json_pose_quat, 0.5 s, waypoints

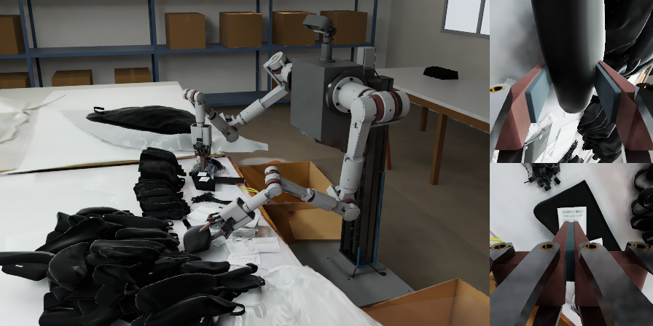R 412 -323 119, -5 -5 -100, 79 -61 0, 0. L 546 201 64, 58 -50 -64, 63 -22 74, 38. Camera 946 1676 884, -32 -88 -34, -94 34 0
{"right": {"position": [0.412, -0.323, 0.119], "rotation": [0.013, 0.897, 0.441, -0.032], "gripper": 0.000}, "left": {"position": [0.546, 0.201, 0.064], "rotation": [0.401, 0.772, 0.476, 0.129], "gripper": 0.038}}

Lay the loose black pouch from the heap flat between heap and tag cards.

{"right": {"rotation": [0.014, 0.897, 0.442, -0.033]}, "left": {"position": [0.546, 0.204, 0.043], "rotation": [0.396, 0.777, 0.472, 0.129], "gripper": 0.052}}
